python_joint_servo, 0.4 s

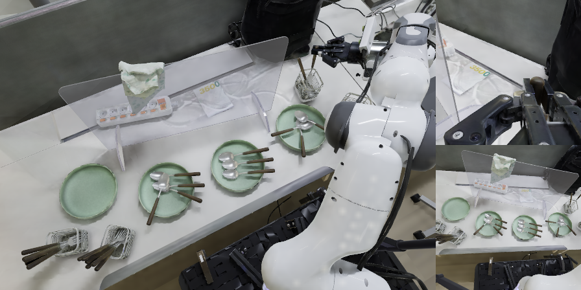R joints -45 56 -18 -69 85 86 55, 602 -457 251, 73 62 -30, 64 -77 -3, 15. Camera 138 173 1039, 34 -17 -92, -45 -89 0
arm.servo_j([-0.789, 0.984, -0.317, -1.206, 1.489, 1.508, 0.965])
arm.gripper.move(0.015)

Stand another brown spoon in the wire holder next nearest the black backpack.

arm.servo_j([-0.815, 1.070, -0.301, -1.141, 1.499, 1.516, 0.921])
arm.gripper.move(0.000)
